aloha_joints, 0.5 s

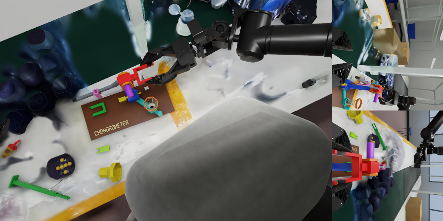R joints -73 -52 106 -96 -59 -17 36, 406 10 215, -1 95 -30, 100 1 1, 53. L joints 73 82 37 -82 81 -37 -66, 387 423 283, 52 -84 -18, -85 -53 0, 22. Camera 145 34 873, 19 -7 -98, -34 -94 0
[1.273, 1.432, 0.638, -1.433, 1.417, -0.642, -1.146, 0.24, -1.280, -0.905, 1.842, -1.673, -1.034, -0.300, 0.623, 0.57]

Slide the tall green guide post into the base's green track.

[1.273, 1.432, 0.638, -1.433, 1.417, -0.642, -1.146, 0.26, -1.235, -0.892, 1.833, -1.632, -1.047, -0.360, 0.636, 0.13]
